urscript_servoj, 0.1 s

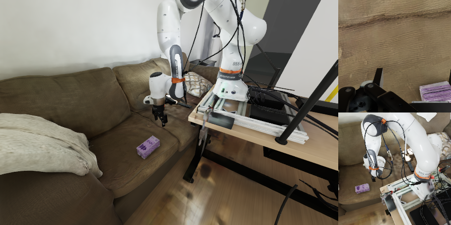R joints 44 51 -2 -132 -12 183 -16, 318 307 263, 0 -2 -100, -94 34 0, 88. Camera -76 812 779, 44 -70 -56, -85 -53 0
servoj([0.7595, 0.8979, -0.0268, -2.2956, -0.2023, 3.1856, -0.2751])
rq_move(1)

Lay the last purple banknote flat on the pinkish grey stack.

servoj([0.5734, 0.8160, -0.0349, -2.5107, -0.2136, 3.3392, -0.2833])
rq_move(0)
